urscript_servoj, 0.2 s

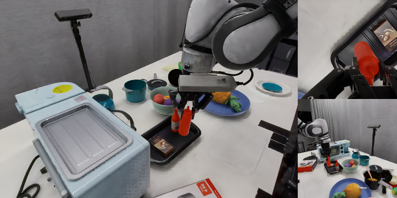R joints 4 9 12 -129 -1 140 64, 530 155 137, 4 3 -100, 74 67 5, 33. Camera 312 577 498, 57 -62 -54, -74 -67 -1
servoj([0.0760, 0.1635, 0.2020, -2.2440, -0.0205, 2.4510, 1.1133])
rq_move(159)

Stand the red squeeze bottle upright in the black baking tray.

servoj([0.0977, 0.3244, 0.1898, -2.1264, -0.0969, 2.4418, 1.1218])
rq_move(255)
